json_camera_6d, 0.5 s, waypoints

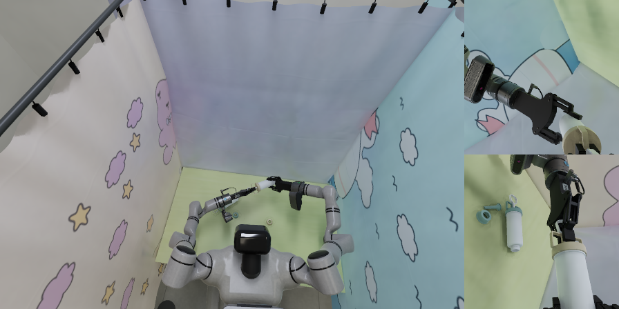R 212 159 1231, -75 -7 66, -24 -90 -37, 42. L 117 190 1214, 93 -31 21, -20 7 98, 8. Camera 1321, -2 -55 -84
{"right": {"position": [0.212, 0.159, 1.231], "rotation": [-0.622, 0.433, -0.652, -0.239, -0.898, -0.369], "gripper": 0.042}, "left": {"position": [0.117, 0.190, 1.214], "rotation": [0.320, 0.947, -0.003, -0.195, 0.069, 0.978], "gripper": 0.008}}

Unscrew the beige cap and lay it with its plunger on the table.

{"right": {"position": [0.212, 0.159, 1.231], "rotation": [-0.622, 0.433, -0.653, -0.239, -0.898, -0.368], "gripper": 0.028}, "left": {"position": [0.116, 0.190, 1.214], "rotation": [0.340, 0.455, -0.823, 0.163, 0.833, 0.528], "gripper": 0.000}}
